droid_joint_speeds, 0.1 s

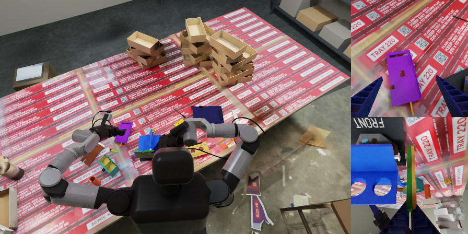R joints -102 -65 67 -125 -109 46 88, 270 82 174, 1 64 -77, -100 3 1, 6. L joints 64 113 65 -111 -68 -28 -90, 472 304 126, 64 -35 -68, -39 -92 11, 100. Camera -200 -37 1220, 55 -1 -83, -6 -100 -3

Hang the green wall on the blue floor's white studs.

[0.07, 0.03, -0.11, 0.00, 0.03, 0.06, 0.04, 1.00, -0.09, 0.29, -0.22, -0.10, -0.95, -0.13, -1.21, 0.02]
